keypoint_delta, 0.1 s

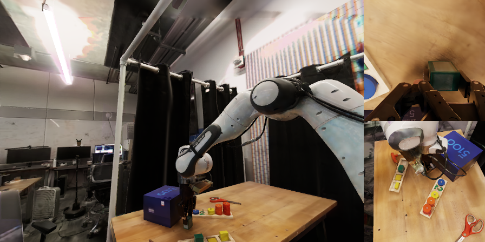R 13 362 745, 0 100 -1, -57 -1 -82, 37. Camera 392, 1 -14 99, 100 4 0

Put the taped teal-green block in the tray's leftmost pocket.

R502499497480500472522501532
